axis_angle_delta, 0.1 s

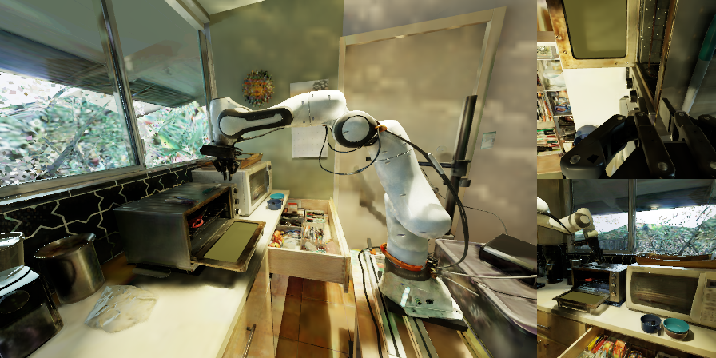R 715 -12 311, 16 -22 -96, 98 15 13, 23. Camera 239 658 480, 36 -91 -23, -93 -36 -5

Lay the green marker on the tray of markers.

position: 3.3 1.1 -0.1; rotation: 0.29 -0.62 -0.73 1.4; gripper: 2.3
